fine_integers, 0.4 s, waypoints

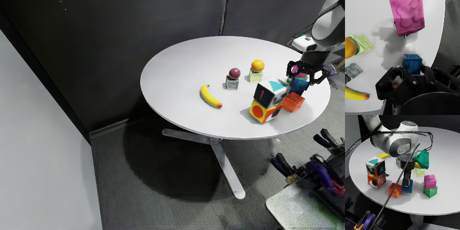R 466 -166 70, -1 0 -100, -91 -42 1, 54. Camera 147 537 533, 66 -24 -71, -42 -90 -8
46642,-16646,6996,26394,-16886,-172,5439

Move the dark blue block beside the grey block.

51352,-13191,15355,21593,-22790,-94,1452
